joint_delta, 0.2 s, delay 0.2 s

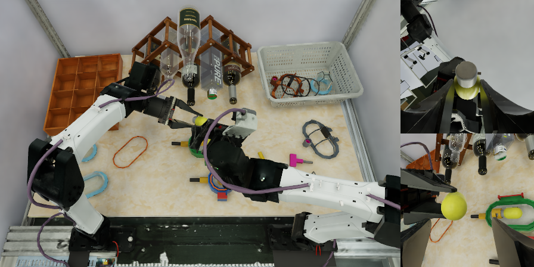R joints 72 67 53 -7 57 48, 238 -30 270, 95 21 -22, 7 -85 -52, 74. L joints -24 96 80 -42 59 -91, 277 4 257, -10 -89 -44, 79 -34 51, 32. Camera -153 -37 957, 48 4 -87, 0 -100 -4

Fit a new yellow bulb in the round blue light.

R468519513537449463501 L500500500500500500468
